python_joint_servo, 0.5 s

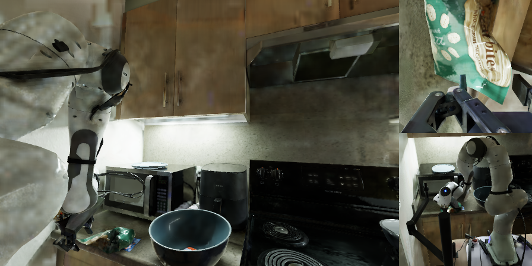R joints 20 28 21 -132 -107 157 39, 406 364 32, 49 9 -87, -85 -16 -50, 61. Camera -44 -309 423, 92 37 7, 37 -93 2
arm.servo_j([0.347, 0.483, 0.362, -2.298, -1.866, 2.736, 0.678])
arm.gripper.move(0.061)

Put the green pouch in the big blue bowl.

arm.servo_j([0.344, 0.483, 0.362, -2.298, -1.869, 2.740, 0.678])
arm.gripper.move(0.008)
